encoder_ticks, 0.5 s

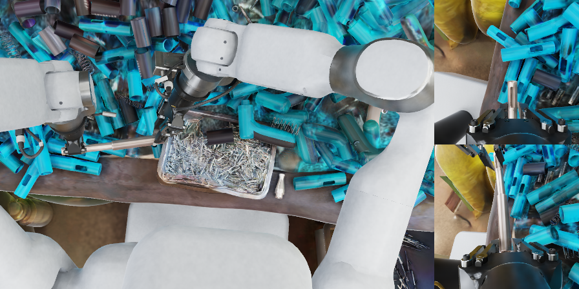R joints 39 77 -98 89 82 -24 -45, 303 119 107, -46 41 -79, 89 21 -41, 21. L joints 100 67 -33 -125 97 -25 -24, 266 273 119, -17 9 -98, 96 24 -14, 17. Camera 115 -30 1260, 16 1 -99, 9 -100 0
2490,2929,932,3064,2979,1777,1538,21,3190,2809,1669,629,3147,1764,1780,17

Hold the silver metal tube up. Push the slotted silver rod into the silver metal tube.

2490,2929,932,3065,2979,1777,1538,0,3190,2788,1680,625,3161,1795,1787,0
